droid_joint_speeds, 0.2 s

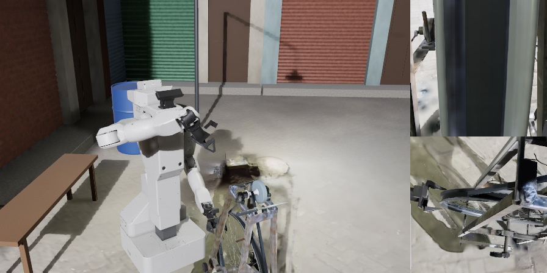R joints -104 -41 82 84 -40 -51 77, 636 -48 1163, 4 56 -83, 100 -7 0, 89. L joints -20 9 -13 -89 4 -14 -2, 491 135 516, 97 -20 -14, -21 -98 -1, 84. Torso joints -483. Base. Head 0 41. Camera 2045 -982 1840, -79 51 -34, 54 84 0

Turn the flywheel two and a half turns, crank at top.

[0.00, 0.00, 0.00, 0.00, 0.00, 0.00, 0.00, 0.00, 0.18, -0.08, -0.02, 0.80, -0.04, -1.09, 0.00, 0.06, 0.000, 0.000, 0.000, 0.00, 0.00, 0.00]
